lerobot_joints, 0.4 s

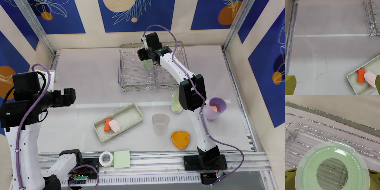R joints 25 138 127 -30 5 0, 598 -48 149, 71 23 -66, 36 -93 7, 66. L joints 5 56 86 -78 4 6, 215 313 339, 67 -1 -74, -1 -100 1, 92. Camera -169 -18 968, 50 0 -86, -2 -100 -2
{"right_j1.pos": 24.7, "right_j2.pos": 137.9, "right_j3.pos": 126.9, "right_j4.pos": -30.0, "right_j5.pos": 5.4, "right_j6.pos": 0.0, "right_grip.pos": 71, "left_j1.pos": 5.5, "left_j2.pos": 55.9, "left_j3.pos": 86.3, "left_j4.pos": -78.1, "left_j5.pos": 4.4, "left_j6.pos": 5.5, "left_grip.pos": 99}

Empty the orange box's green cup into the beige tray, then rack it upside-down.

{"right_j1.pos": 24.6, "right_j2.pos": 137.1, "right_j3.pos": 121.9, "right_j4.pos": -24.4, "right_j5.pos": 1.5, "right_j6.pos": -0.3, "right_grip.pos": 27, "left_j1.pos": 5.5, "left_j2.pos": 55.9, "left_j3.pos": 86.3, "left_j4.pos": -78.1, "left_j5.pos": 4.4, "left_j6.pos": 5.5, "left_grip.pos": 100}
